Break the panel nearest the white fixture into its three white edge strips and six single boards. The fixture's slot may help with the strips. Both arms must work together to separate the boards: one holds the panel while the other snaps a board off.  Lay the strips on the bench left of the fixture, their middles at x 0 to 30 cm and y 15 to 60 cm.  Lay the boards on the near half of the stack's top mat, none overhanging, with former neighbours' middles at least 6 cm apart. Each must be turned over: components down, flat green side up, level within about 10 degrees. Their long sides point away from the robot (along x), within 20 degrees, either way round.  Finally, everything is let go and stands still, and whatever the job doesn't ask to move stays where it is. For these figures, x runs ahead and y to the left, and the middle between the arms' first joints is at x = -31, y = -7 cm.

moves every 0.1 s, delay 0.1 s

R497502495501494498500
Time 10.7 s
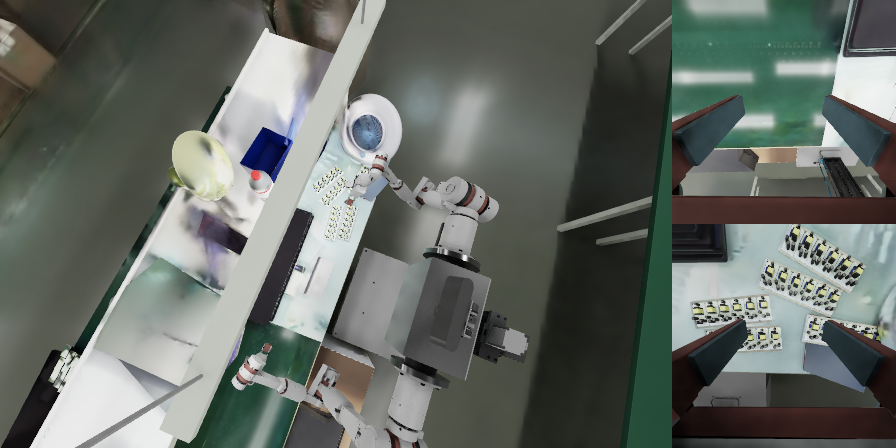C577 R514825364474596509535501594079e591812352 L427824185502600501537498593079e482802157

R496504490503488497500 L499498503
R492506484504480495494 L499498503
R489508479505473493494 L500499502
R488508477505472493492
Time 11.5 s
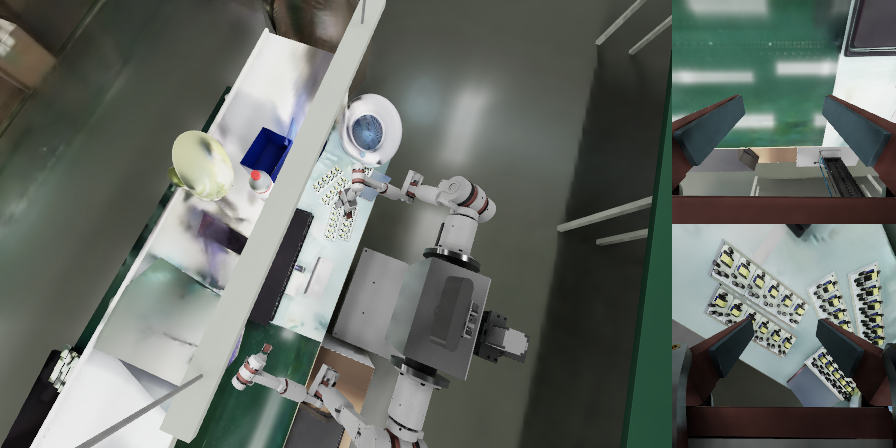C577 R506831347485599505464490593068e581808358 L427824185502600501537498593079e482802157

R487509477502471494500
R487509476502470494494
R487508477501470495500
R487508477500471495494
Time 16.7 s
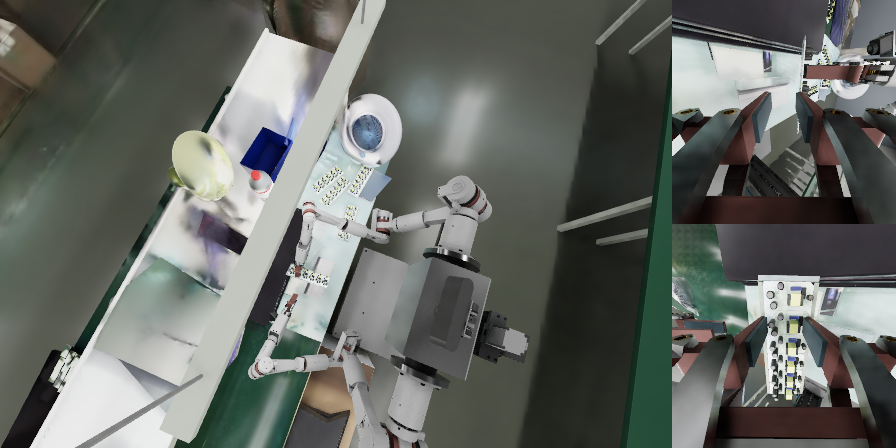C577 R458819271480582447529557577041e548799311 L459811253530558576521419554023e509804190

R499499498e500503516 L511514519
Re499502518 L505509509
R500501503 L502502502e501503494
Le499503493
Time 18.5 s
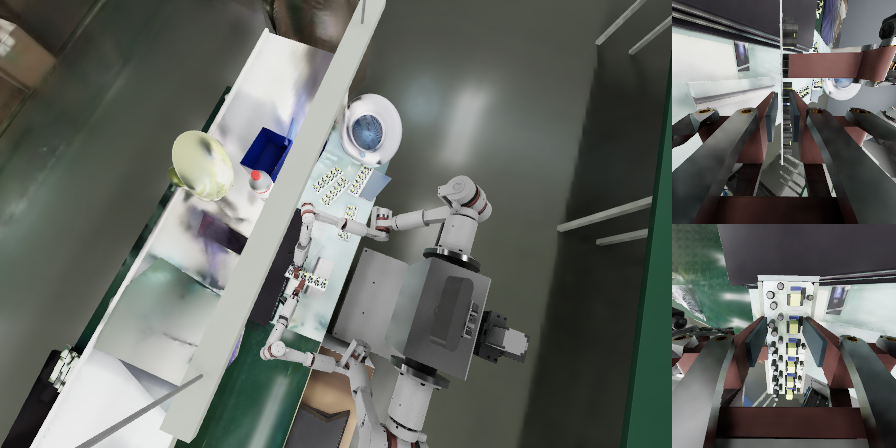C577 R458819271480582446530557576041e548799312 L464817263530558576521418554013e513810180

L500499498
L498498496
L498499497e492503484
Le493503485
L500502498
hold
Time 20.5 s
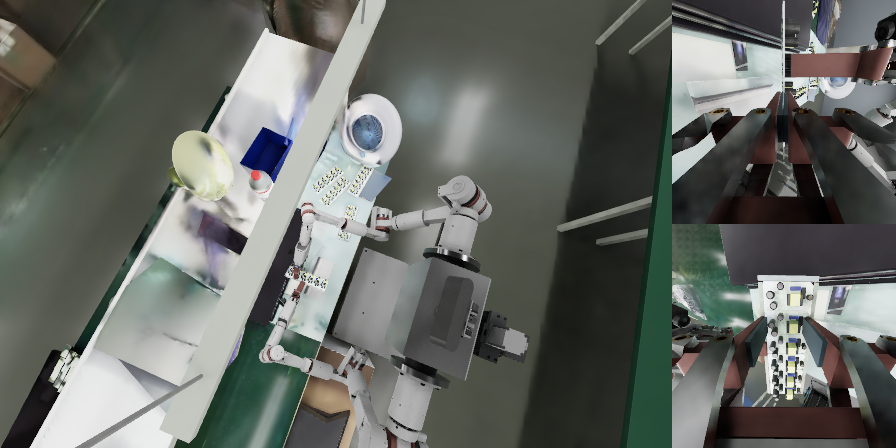C577 R458819271480582446529558576041e548799312 L464816262532550580518413546000e512812170

L499502497517500492500e507507472
L493505475511500495500
L485506455504499498500
L483517447494499502500
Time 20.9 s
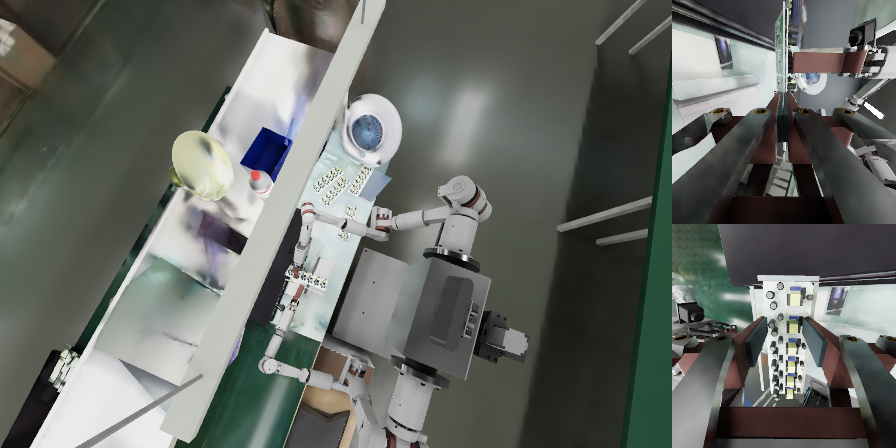C577 R457819271479582447529557576041e547799312 L461817253535531588512405529000e513814160

L484527445485499506500
L485529445483500507500
L485529445484500506500
L485529445484499506500
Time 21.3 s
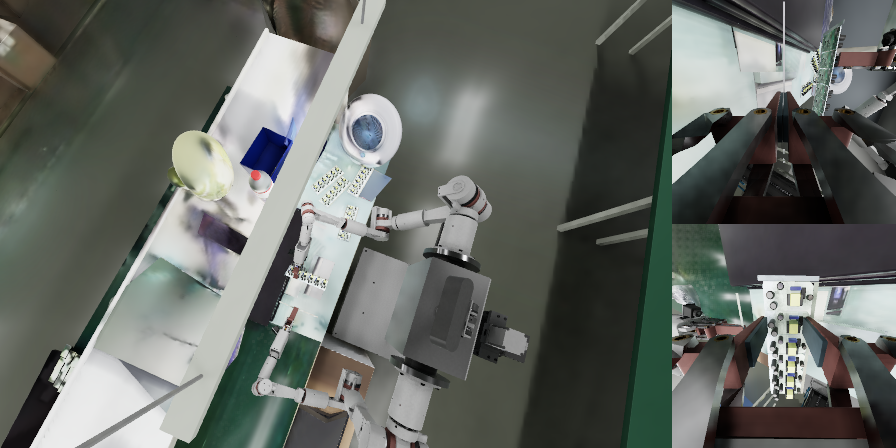C577 R457819271479582446529557576041e547799312 L454829229532554578519416550000e509814146

L486529445483499507500
L487533452487500505500
L487537458492500503500
L491531471496500501500
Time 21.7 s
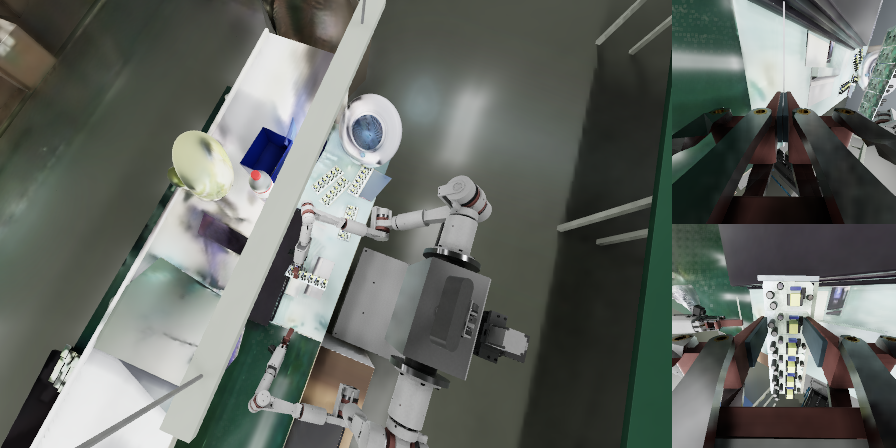C577 R457819271479582446529557576041e547799312 L449843207526570566526429565000e508812135

L495522484e504500496
L497511493e503501502
L500502500
hold
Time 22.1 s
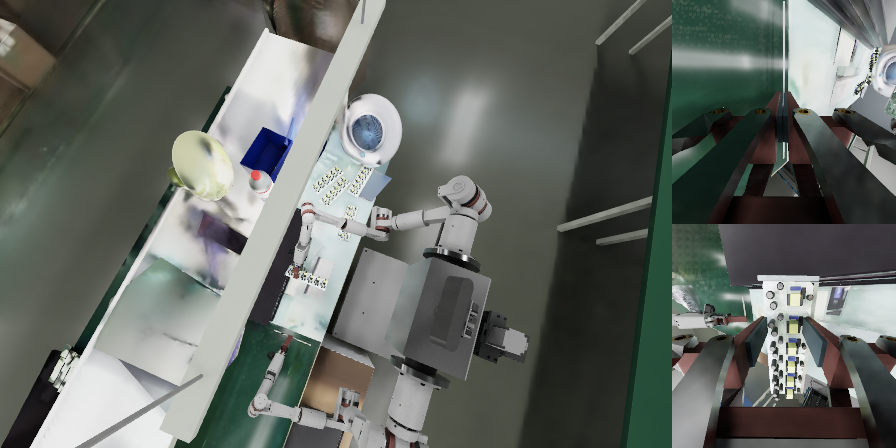C577 R457819271479582446529557576041e547799312 L447849203526571565525430566000e508812132

hold
hold
R501500500502495503490 L500500500500500500516
R502500499503490506490 L500500500500500500516
R503500499504484511490 L499488498500500500516
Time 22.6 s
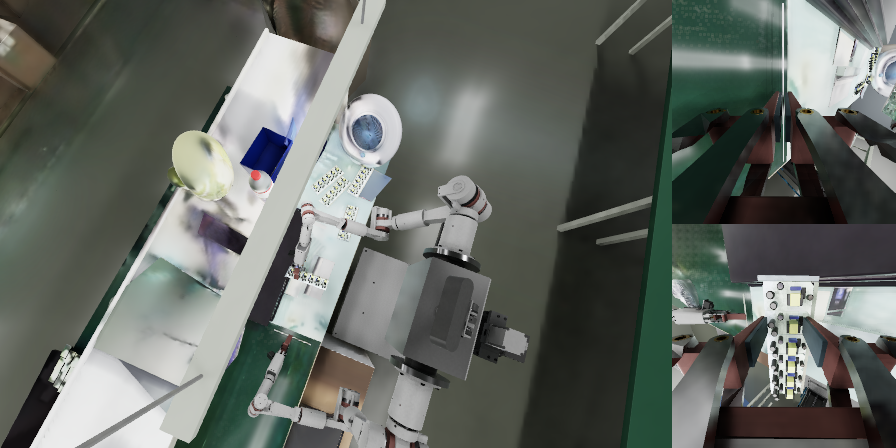C577 R458819270480582446520557580041e548799315 L447849203526571565525430566014e508812132

R505500500505479514490e502504526 L498475496500500500506
R505500500506477515490e501503529 L501464513501500500505
R505501503507476516490 L506458531503500500500
R505500501507477515490 L509460544505501500500
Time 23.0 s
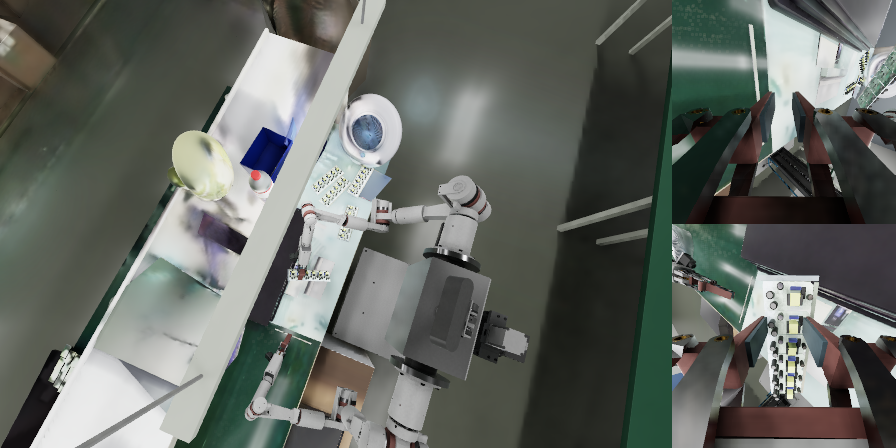C577 R460818270480582446477550584041e548801323 L448835208526570567524428565020e505812137

R505500500507477515490 L510464549505500499500
R505499500506476516490 L511464551505500499500e494500542
R505500500506477516490 L512464551505501499500e494498544
R505500500507477515490 L511463552505501499500
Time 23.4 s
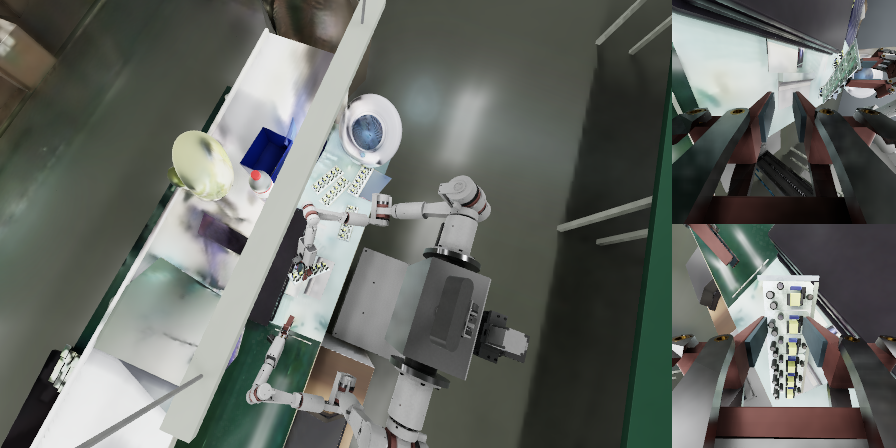C577 R462818269479582446437531571041e549801330 L453820230528564572523423560020e502812151

R505500500507476515490 L511464551505501499500
R504499500506477515490 L512472548504501499500
R505500501506478514490 L513480546504501499500
R504500501504484511490 L511494534
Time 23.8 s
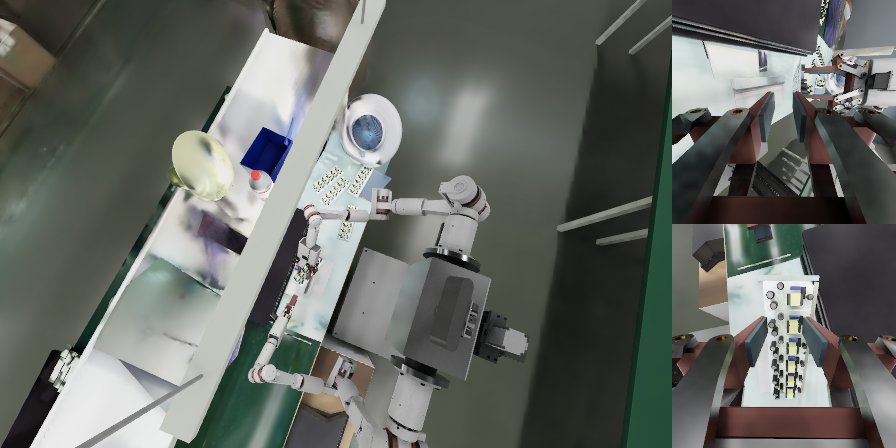C577 R465818269480582446411507545041e549800335 L458808251530559575522419555020e501810164

R502500501503489507490 L508508520
R501500500502495503490 L504507509
L502502502e498501494
Le497500493
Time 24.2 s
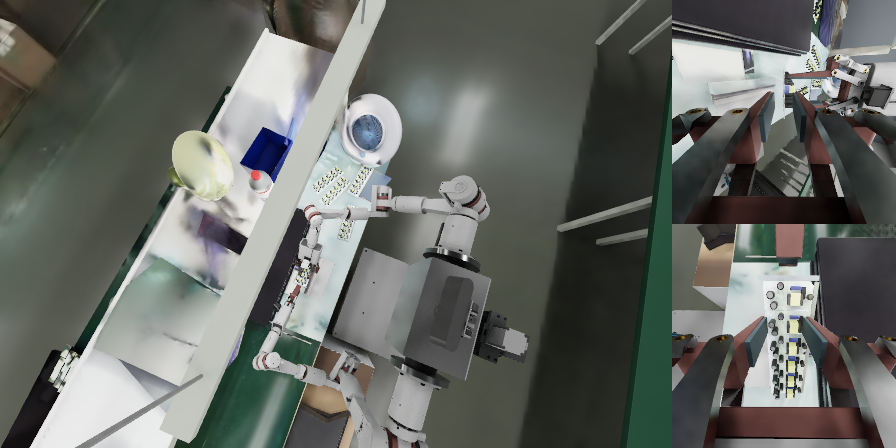C577 R465817269480582447407501536041e549800338 L460809257530558575522419554020e503810168

hold
hold
hold
L502504505500499500492
L505508510499499499492
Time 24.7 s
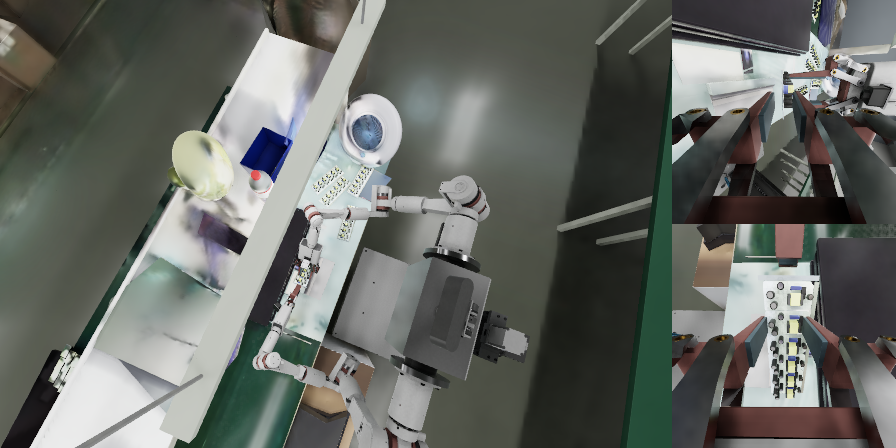C577 R465817269480582447407501536041e549800338 L460810257530559575522419554019e502810167

L504505507500500499494
L501501502e497500495
Le496500494
hold
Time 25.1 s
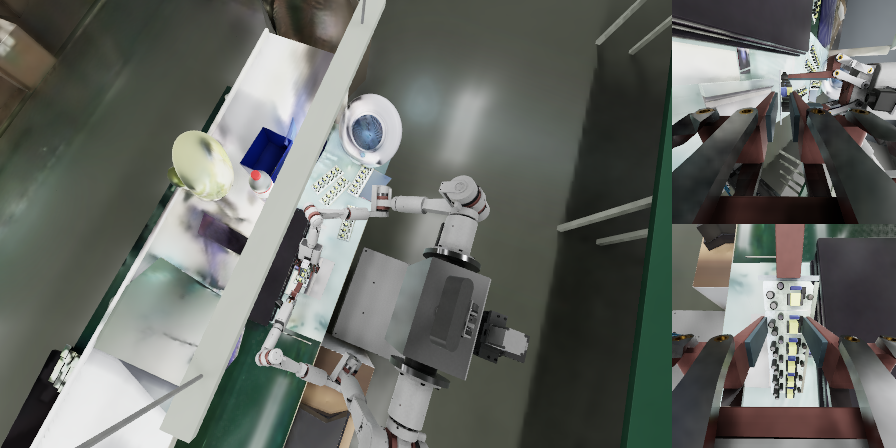C577 R465817269480582447407501536041e549800338 L461811259530558576521419554013e503811167

hold
hold
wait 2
L500500500499500500487
L500500500500500500487e496500495
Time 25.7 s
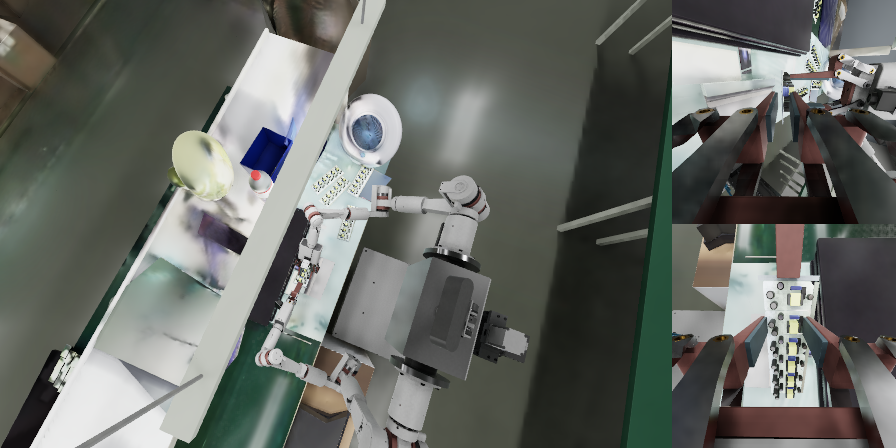C577 R465817269480582447407501536041e549800338 L461812259530559575521419555004e503811166

Le497500495
hold
hold
hold
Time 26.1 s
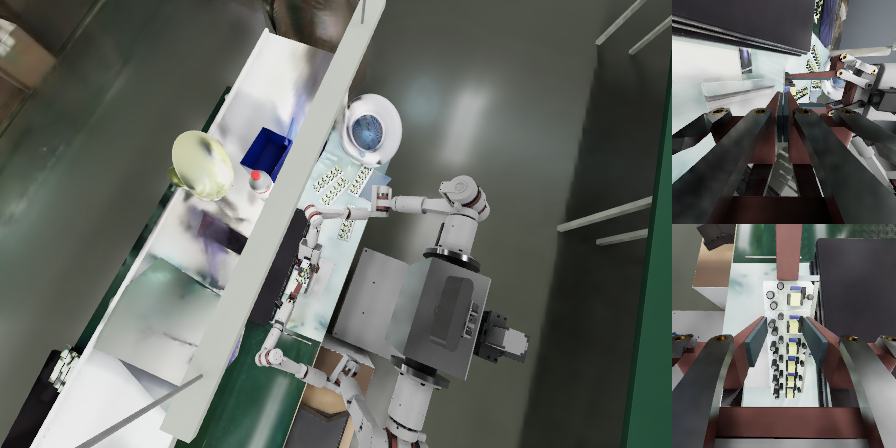C577 R465817269480582446407501536041e549800338 L461812259530558575521419555001e504811165

L500500500505500498500
L500500499511500496500
L499502498514500494500
L499502498516500493500
L494501482513500494500e507504480
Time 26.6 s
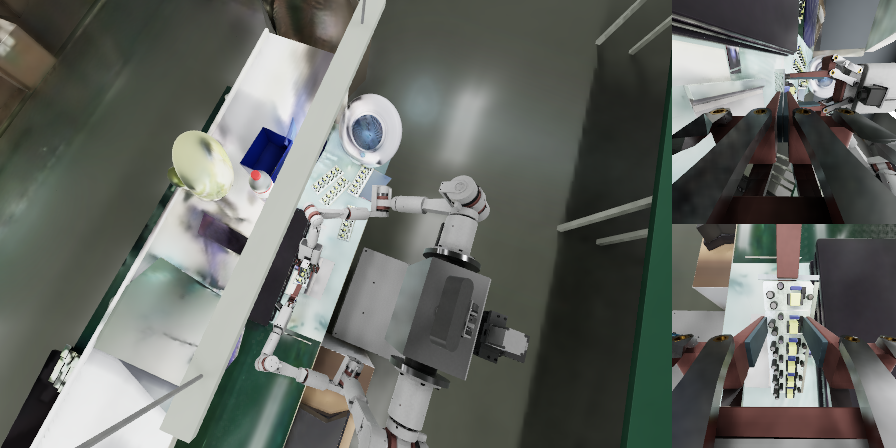C577 R465817269479582447407500536041e549800338 L460812258534539586514408537001e507813161

L488501466510500496500e500503473
L486514455499499500500
L487526449488499503500
L488528449486500505500
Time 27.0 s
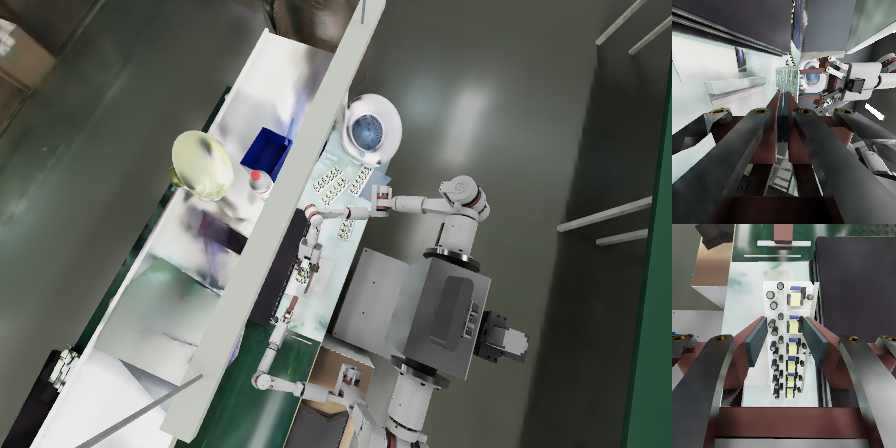C577 R465818270479582447407500537041e549800338 L456817241535539586514408536001e508813150

L488529449486500506500
L488530449486499506500
L488530450486499505500e498497475
L488529450487500505500e499496477
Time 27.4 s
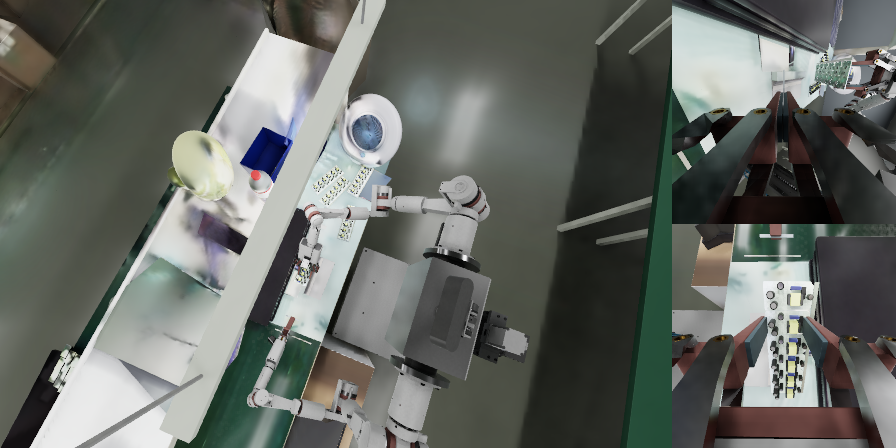C577 R465818270479582447407500537041e549800338 L451830219530559575521419555001e506812137

L488528450487499505500
L489533456490499503500
L490536464494500502500
L493529476497500501500
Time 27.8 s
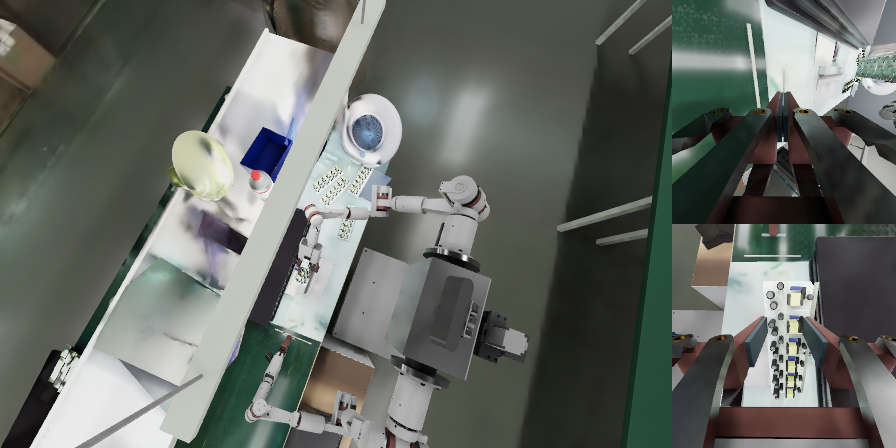C577 R465818270479582447407500537041e549800338 L446843200526571566526429566001e506811128

L496520486
L498510494
L499502499
L500500500
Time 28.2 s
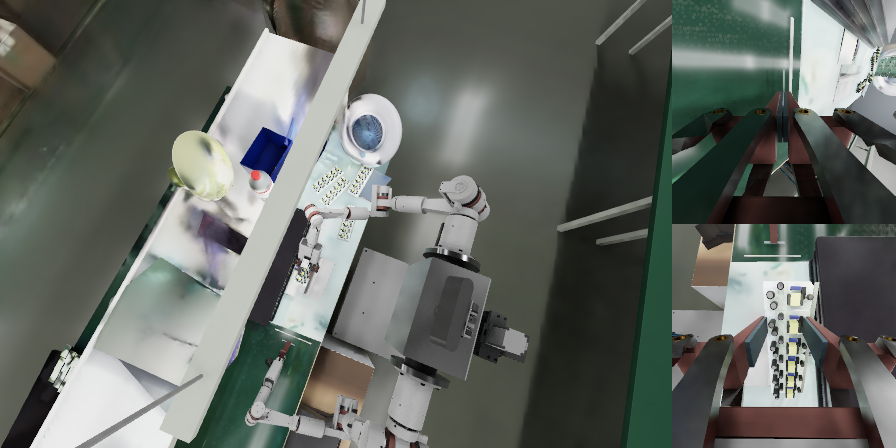C577 R465818270479582447407500537041e549800339 L446849196526571565526430566001e507810126

hold
R502499499501495504490 L500500500500500499516
R504499499502490507490 L499500500500500500516
R506498498504483511490 L499489498500499500516
R507497497506478514490 L499478497500500500505
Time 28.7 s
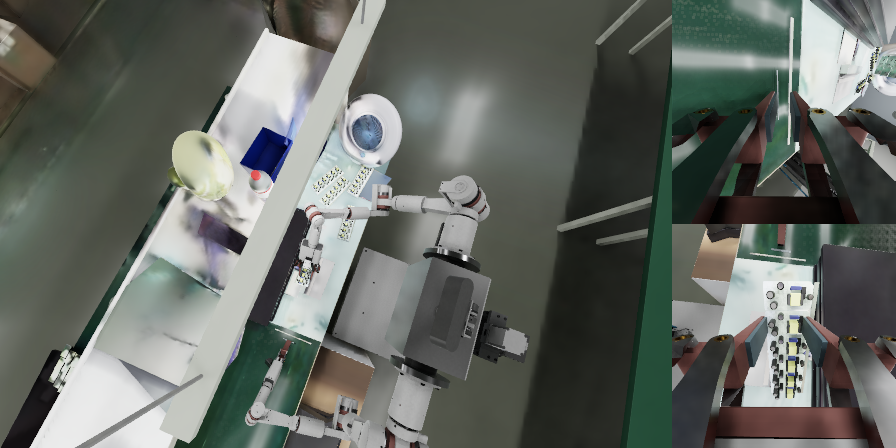C577 R467817268480582446403489520041e549800341 L446847196526571565525430567017e506810126

R507497497506477515490 L502469512501500500505
R508497497506477515490 L505463526502500499500
R508499497507477515490 L509467539504500499500
R507499497507476516490 L511472547504500499500
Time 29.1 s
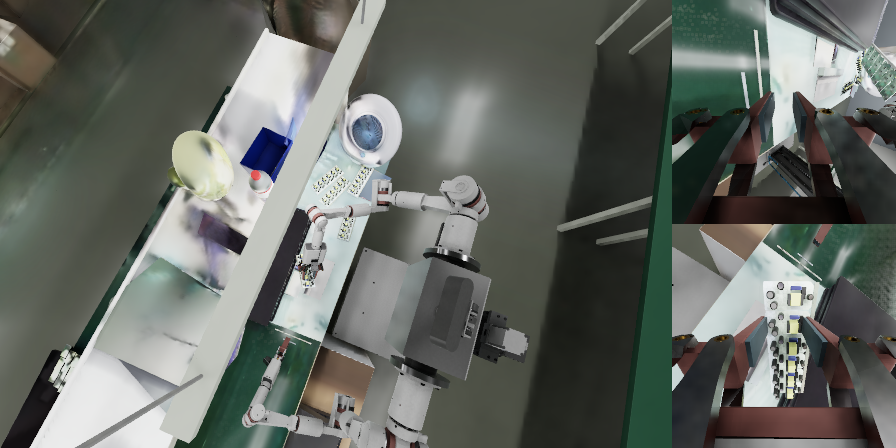C577 R470816266480582446408466482041e549798346 L447833205526569567524428565020e504810131

R505501498506476516490 L512473549504500498500
R503503499506476515490 L513472550504500498500e497503540
R503505499506477515490 L513473550504501499500e498502542
R502505499506477516490 L513472551505501499500
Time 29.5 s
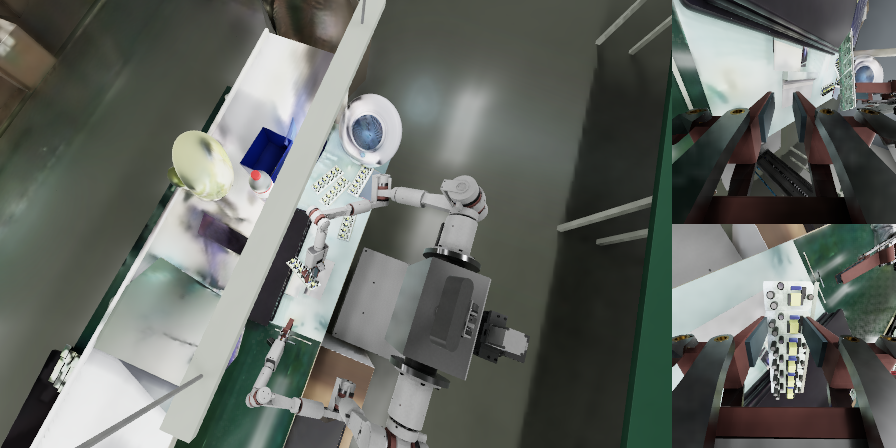C577 R472816265480582446432448447041e549796351 L453822227528564571522423561020e502812146

R502505499506477515490 L513472550505500498500
R501505499506478515490 L513473550504500498500
R501504500505484511490 L513481546503500499500
R501502501503489507490 L513489542503500499500
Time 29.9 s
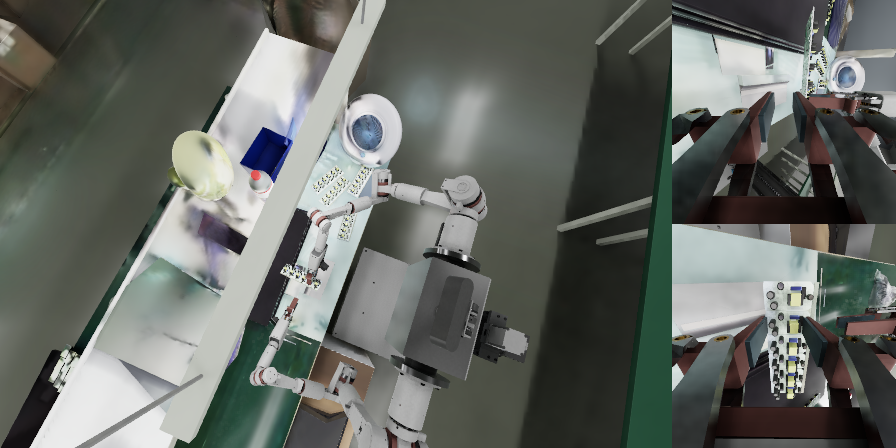C577 R473819265480582447465443426041e549795355 L458812248529560575520420556020e502811159

R500501500502494504490 L511500530
L507508518
Re501503496 L504506508
Re502503496 L502502502
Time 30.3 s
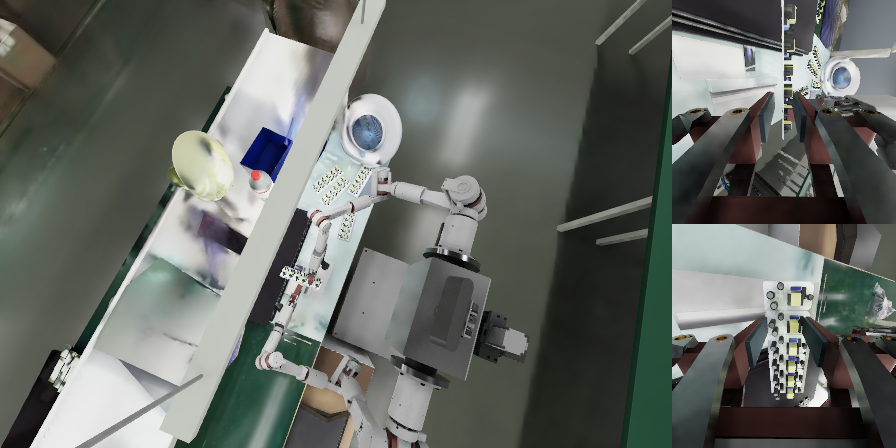C577 R473819265479582447471443423041e549794356 L461812256530558576519419555020e504811165

hold
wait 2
L500503504500500500496
L501505509
L503506510501500501492
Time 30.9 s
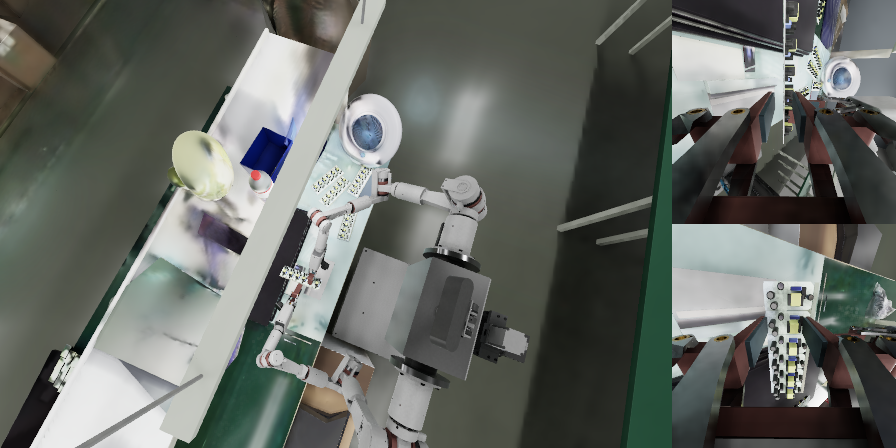C577 R473819265479582447471443423041e549794356 L461814259529558576519419555018e505812165

L503506510501500501495e501502493
L502504505e497501492
L500502500
hold
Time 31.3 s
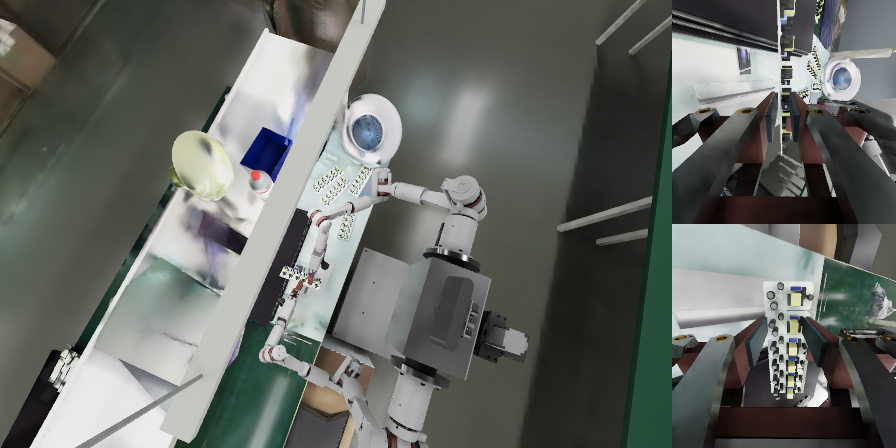C577 R473819265479582447471443423041e549795356 L462815262529558576520418554013e505812164

hold
hold
L500500498
L499500497
L499500498
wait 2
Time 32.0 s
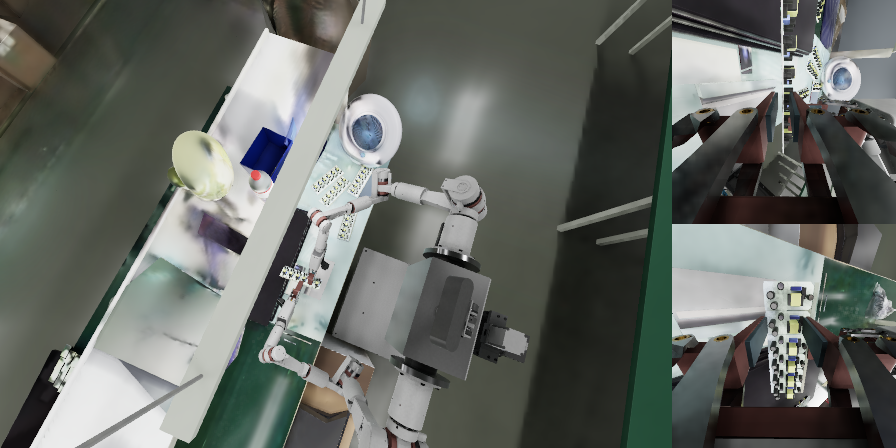C577 R473819265479582447471443423041e549795356 L462815261529558576520418554013e505812164

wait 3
L500500500500500500487
L500500500500500500487
hold
hold
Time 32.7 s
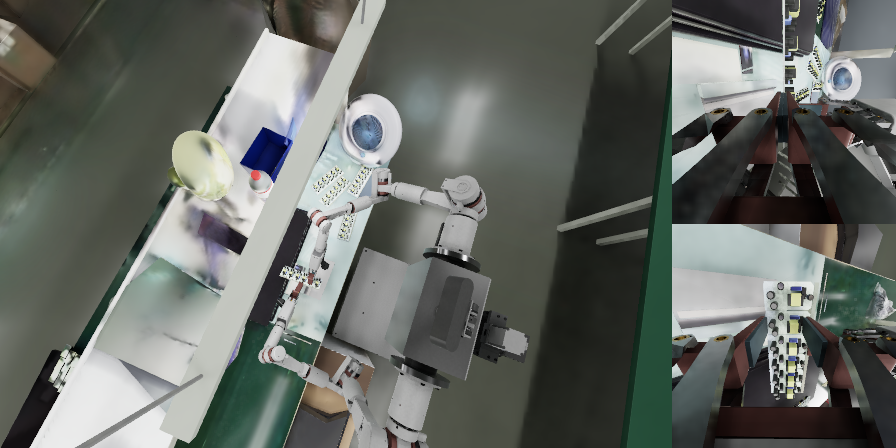C577 R473819265479582447471443423041e549795356 L462816261529558576520419555000e506812163

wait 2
L500500499506500497500
L500500499512500495500
L499502498515499494500e515506486
L499502497517499493500e516506486
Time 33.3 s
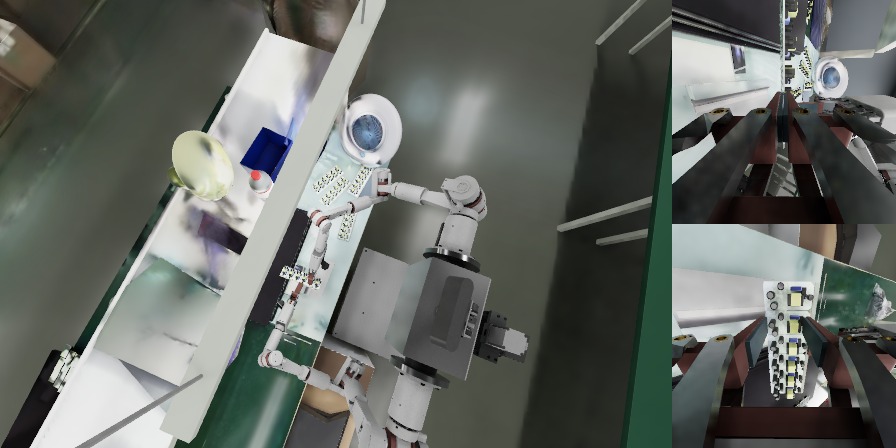C577 R472818265479582447471443423041e549795356 L461815261532543584515410541000e509813160

L493503476512500495500
L487503457506500497500
L486513447496499501500
L487523444489499504500
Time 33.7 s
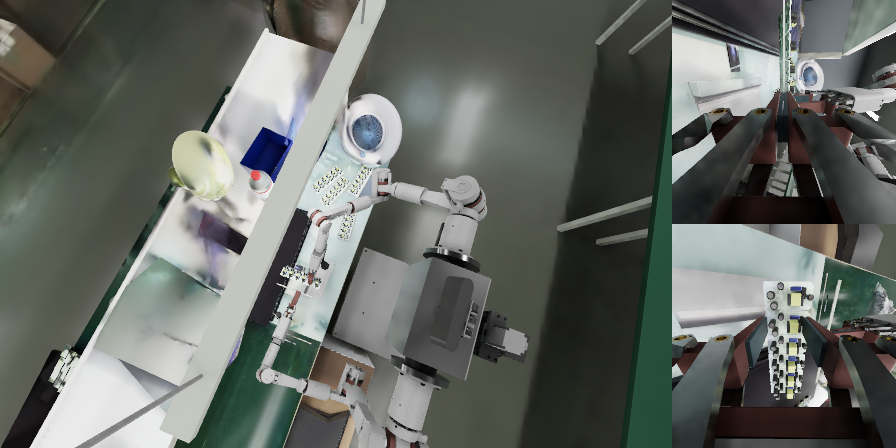C577 R473819265479582447471443423041e549795356 L458817246533534588511406532000e510814150

L488524443487500505500
L489525443486501506500
L489525443487501506500e496495472
L489524443487500505500e498495474
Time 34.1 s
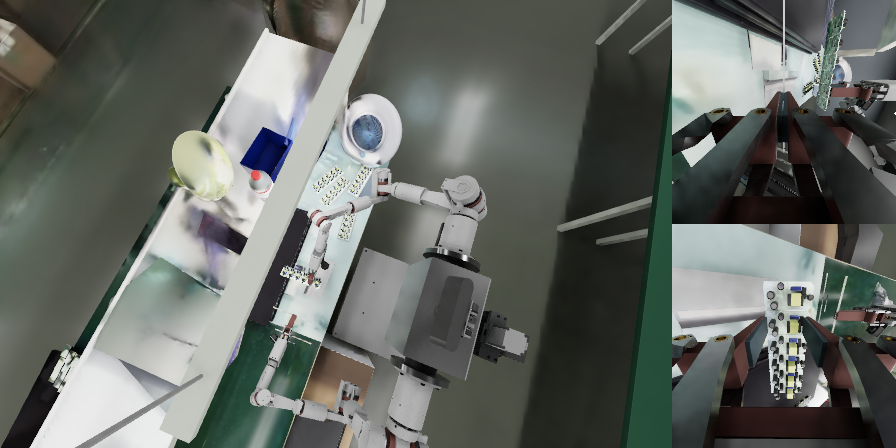C577 R473819265479582447471443423041e549795356 L453828220531553579519415550000e508812135

L488523444487500505500
L489524442487500505500
L490529450490500504500
L490535457493500503500
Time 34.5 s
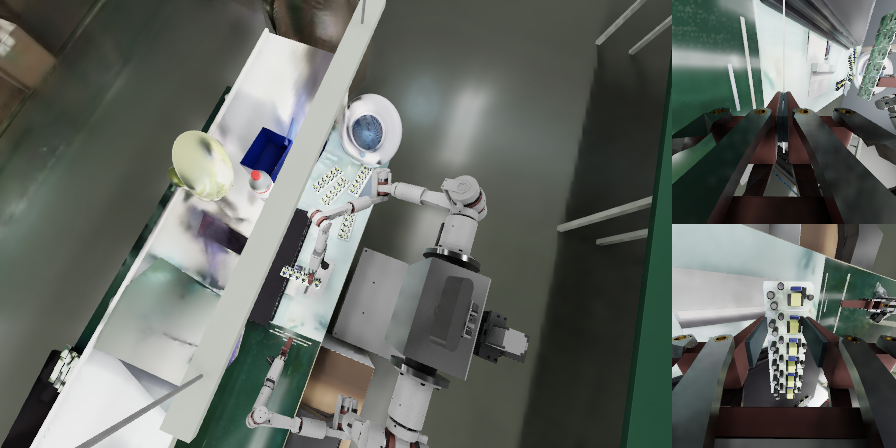C577 R473819265479582447471443423041e549795356 L448839196526569568525427564000e507810124

L492530472496500501500
L496522485e502500499
L498511493e501501503
L499502499
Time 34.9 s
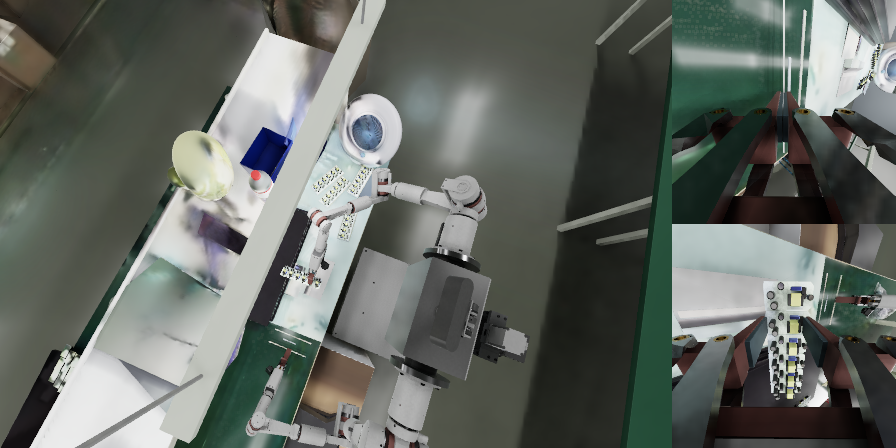C577 R473819265479582447471443423041e549795356 L446849188526572565526430567000e509809120

hold
hold
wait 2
R502497505495505498490 L500500500500500500516
R504495510491509496490 L500500500500500500516
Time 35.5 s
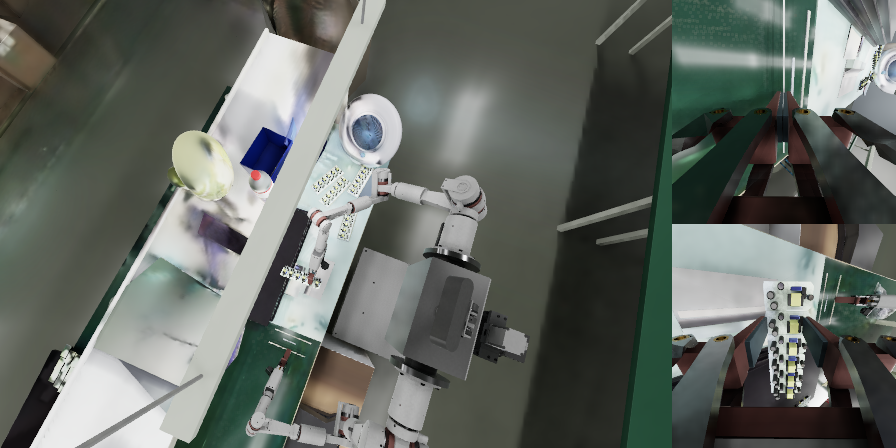C577 R473818265479581445468441426041e552796357 L446849188526572565526430567003e508809120

R506493519486514493490 L500489498500500500516
R508490524481518490490 L499477497500500500506
R509491527480518489490 L502471514505505504509
R510491527479517488490 L507468531510509507507
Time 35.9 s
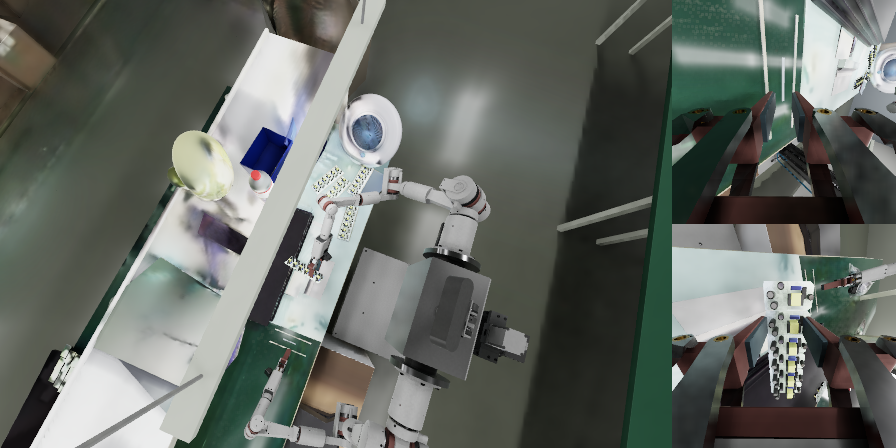C577 R476813274474567431444431454041e566802360 L446841190526570567529429564021e508809122

R510490527478516486490 L512473543514512509510
R509490527478515486490 L515480551516514512507
R507493526478514485490 L516482553516513512509e507509531
R506496526477512484490 L516481553516512512506e507509533
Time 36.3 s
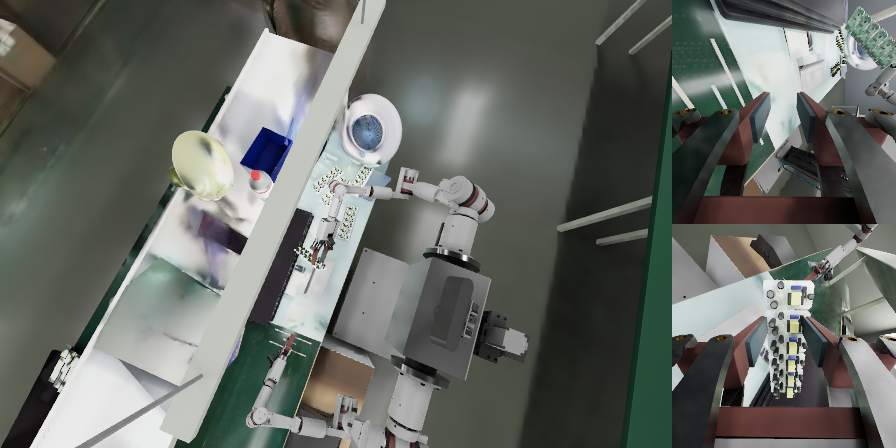C577 R480808285469547418423436493041e582808360 L452831210530558575552424538032e508812130

R504500525477511484490 L515480555517511513509
R502503523477510483490 L516480554517511513507
R502503522476508482490e513508484 L516481553517511513510
R501503523476506482490e508506484 L516481553517510514507
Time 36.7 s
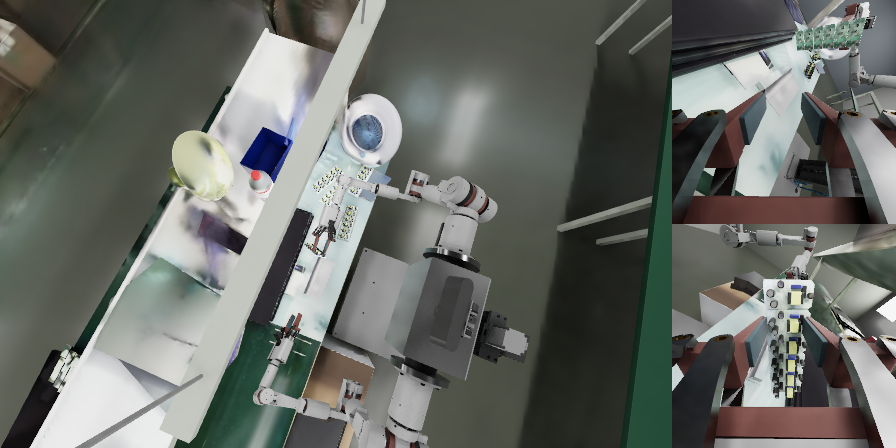C577 R481808296465524409411462524041e591811357 L459822234533544584572431508042e511814143

R501502523477505482490 L516481554517508514509
R501502522478504483490 L517481553518508514507e512503535
R500502516483502487490 L517480553518507514510e512501534
R500502511488500491490 L516480554517506515507
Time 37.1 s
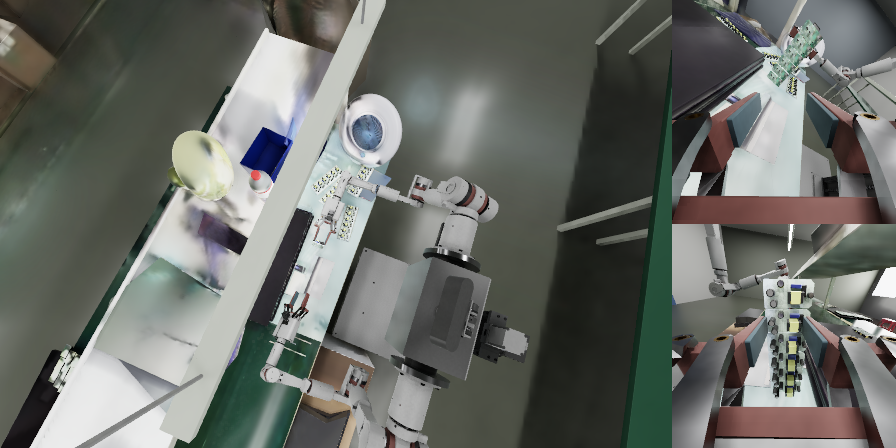C577 R481810305464504407407495536041e593813353 L465814258535528589585451482053e515815156

R500500506494500496490 L517481553517505515509
L516480553518504515506
L516480553518503515509e502498517
L517481553517503515507e497497513
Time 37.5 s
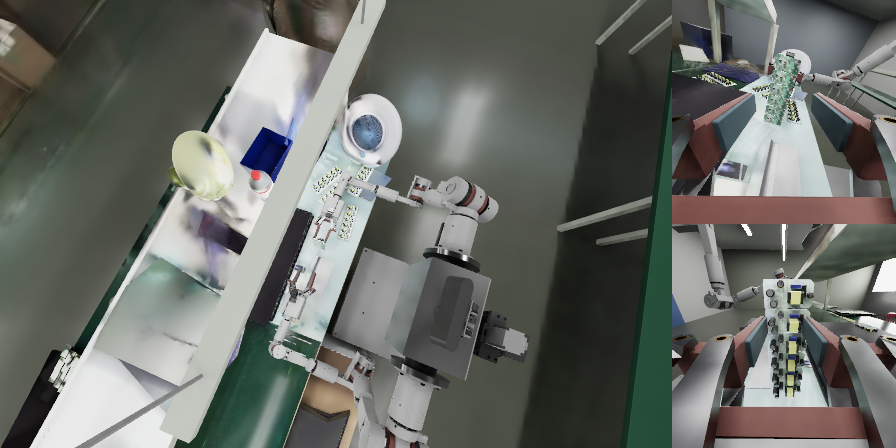C577 R482810306464500407407500536041e593813352 L472805282535511593593481467063e519815168

L517487548513503512507
L516490545510501508500
L512494533505500504500e493498503
L510498521e486500491
